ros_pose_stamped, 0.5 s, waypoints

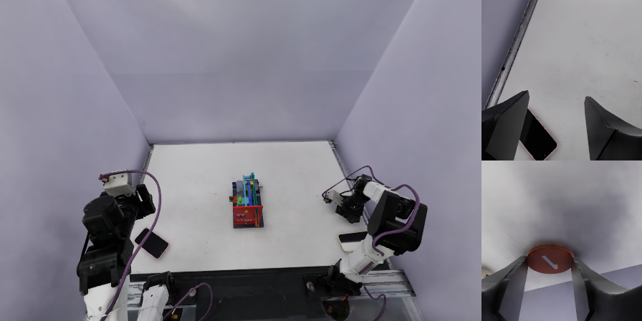R 266 -488 13, 0 0 -100, 87 -48 0, 45. L 239 358 324, 91 20 -37, 21 -98 0, 60. Camera -55 41 878, 62 -2 -79, -4 -100 0
right_pose: {position: {x: 0.2660, y: -0.4885, z: 0.0127}, orientation: {x: 0.861, y: 0.508, z: 0.001, w: 0.000}}
right_gripper: {position: 0.0450}
left_pose: {position: {x: 0.2386, y: 0.3584, z: 0.3239}, orientation: {x: -0.824, y: -0.087, z: -0.556, w: 0.060}}
left_gripper: {position: 0.0595}

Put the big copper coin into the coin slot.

right_pose: {position: {x: 0.2681, y: -0.4861, z: 0.0423}, orientation: {x: 0.861, y: 0.508, z: 0.006, w: 0.003}}
right_gripper: {position: 0.0337}
left_pose: {position: {x: 0.2386, y: 0.3584, z: 0.3238}, orientation: {x: -0.824, y: -0.087, z: -0.556, w: 0.060}}
left_gripper: {position: 0.0601}
